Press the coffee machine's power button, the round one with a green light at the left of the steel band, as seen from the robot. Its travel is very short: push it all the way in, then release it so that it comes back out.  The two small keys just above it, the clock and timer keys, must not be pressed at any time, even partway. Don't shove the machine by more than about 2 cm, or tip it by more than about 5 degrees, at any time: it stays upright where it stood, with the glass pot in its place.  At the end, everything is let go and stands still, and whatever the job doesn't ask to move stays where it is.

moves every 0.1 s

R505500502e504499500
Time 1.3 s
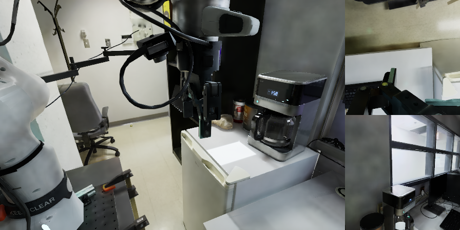C524 R510548328497600500476500597088e397450318

R521499509500500496500e514496501
R544497520500499492500e530493504
R571497535500499487500e549490508
R593498552500498484500e569489515
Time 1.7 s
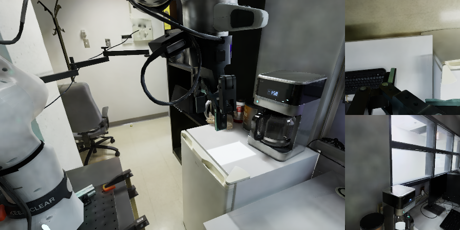C524 R522546334506600500474502597088e403449319

R610502571500497482500e586492524
R585505556500498487500e571495522
R590509569501497486500e577500531
R596512584503496483500e581508539
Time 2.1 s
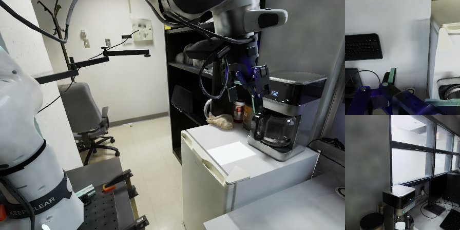C524 R548547354523597502471505596088e422447325

R576508568503497486500e562508532
R578513589505496484500e568516540
R577518604507495482500e570524548
R560513582506496486500e553520539
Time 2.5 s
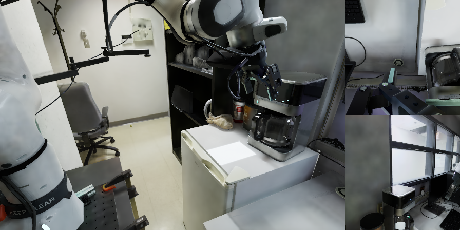C524 R569550380539592509467505594088e440451335

R556519596506495486500e554528548
R551521603508494484500e551534552
R546522612510492483500e548539556
R535526609510492485500e543542555
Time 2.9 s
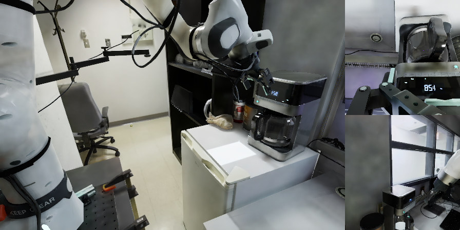C524 R580556412551584520460502592088e453459349

R525525591508493488500e534539548
R519517562506496491500e524530534
R516507532504498494500e514519520
R514499511502500496500
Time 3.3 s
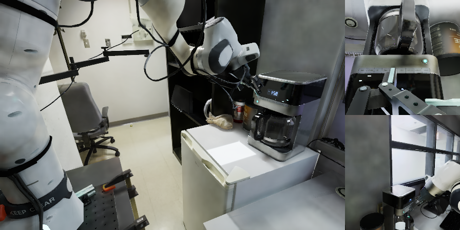C524 R583562432556578528455500589088e460467359

R511495501501501497500
R508495498
R505496500
R503498501
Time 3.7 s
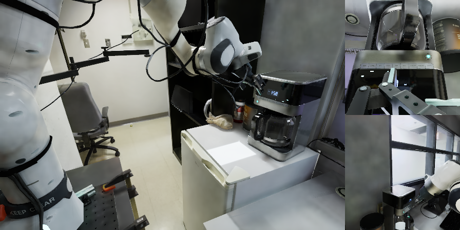C524 R585561431557577528456500590088e461468360

R502499501
hold
hold
hold
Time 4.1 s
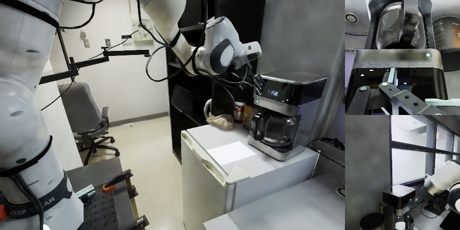C524 R586561432558577528456500590088e461468360

hold
hold
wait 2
R500507502500499500460
R500513504500499500460
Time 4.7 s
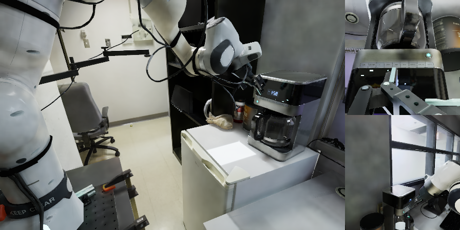C524 R586561432558577528456500590080e461468361

R501522507500498500460
R503528510500498500460
R504531513500498500460
R505531515500498500460
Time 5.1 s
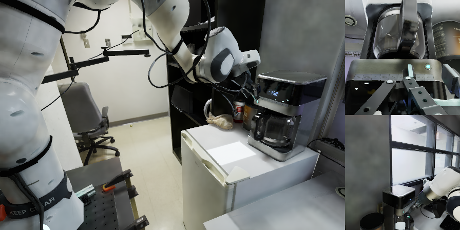C524 R586569433557577528455500589039e464472363

R507527515500498500460
R508523515500498500466
R509517514501498500476
R511512513501499500486
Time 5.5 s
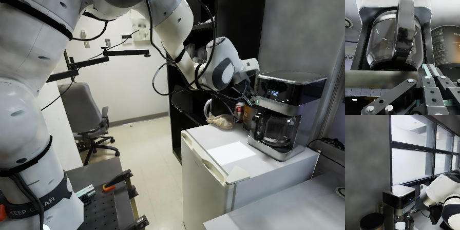C524 R588576437557577529454501589002e467477366

R512507511
R513503509
R510501506
R509501505
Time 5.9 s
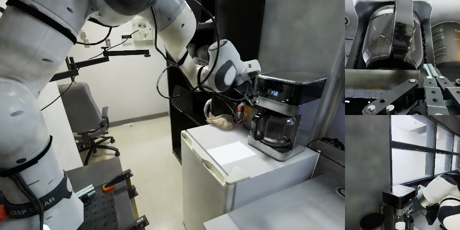C524 R591577439558576529454501589000e469480368

R508501505
R505501504
R505502504
R505503503499499503500
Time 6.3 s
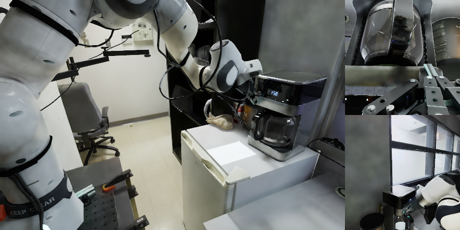C524 R594577440559575530454501589000e470482368

R505503503499499503500
R505503503499499503500
R504502502499499503500
R503502501499499503500
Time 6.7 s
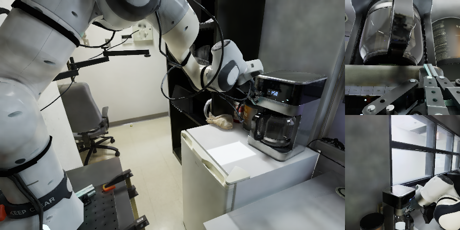C524 R594577441558575530454501589000e471483368

R503502501
R503501501
R503501501
R503501501
R503501501
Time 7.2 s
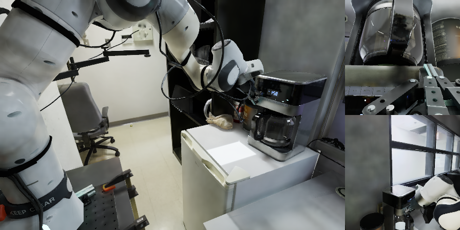C524 R594577441558576530454501589000e471483368

R503501501
R503501501
R503501501
R503500501
R503500501
R503500501
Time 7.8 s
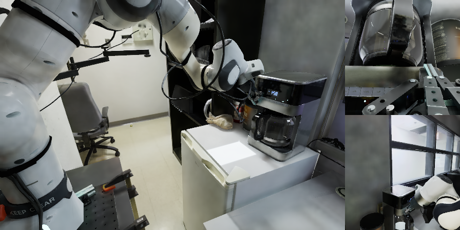C524 R594577441557576530453500588000e471483368

R490500494500500501540
R477499487500500501540
R467495482500500501540
R460491478500500501540
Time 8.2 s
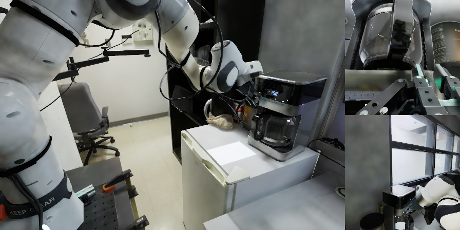C524 R592578440557576530453500588027e470481367

R458487477500500501540
R463486479500500501540
R462479478500501501540
R460472476500501501537
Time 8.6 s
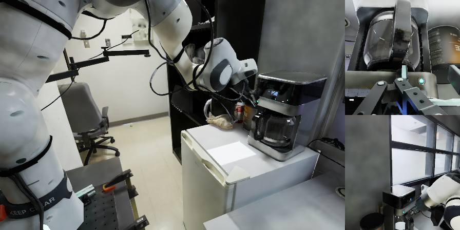C524 R585575436557576530453501588065e466475365

R466476480500501501528
R471482484500501502518
R478490487500501502509
R483497489
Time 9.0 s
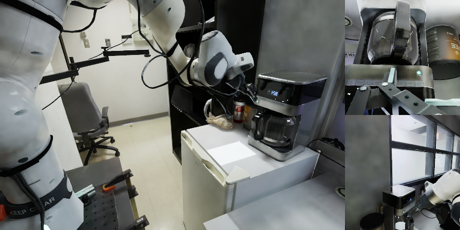C524 R581570434558576531453501588087e461470363

R486499490
R487499491
R488498493
R491497495
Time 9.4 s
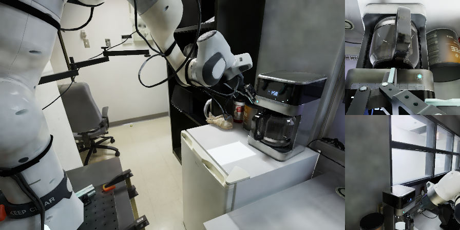C524 R578570432557577530453500588087e460468362

R495497497
R498499499
hold
R502501501
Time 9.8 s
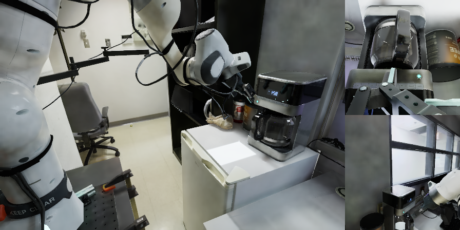C524 R577569431556577530453500589087e459467361

R503501502
R503501502
R503501502
R503501502
R503501502
R503501502
R503501502
R503501502
R503501502
R502502501
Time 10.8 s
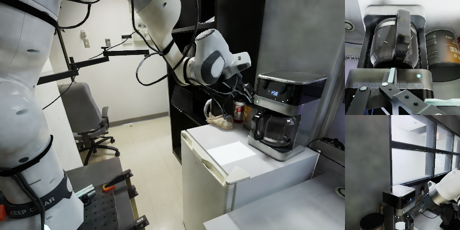C524 R577569432557577530453500588087e459467362

R502502501
hold
hold
hold
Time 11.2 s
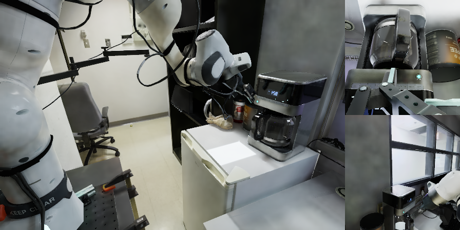C524 R577570432557577530453500588087e459468362

hold
hold
hold
hold
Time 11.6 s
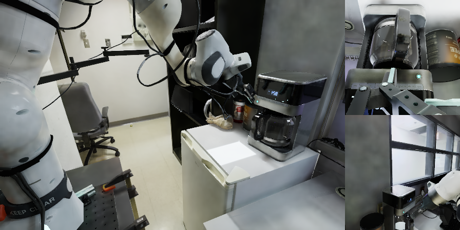C524 R578570432557577530453500588087e459468362

done
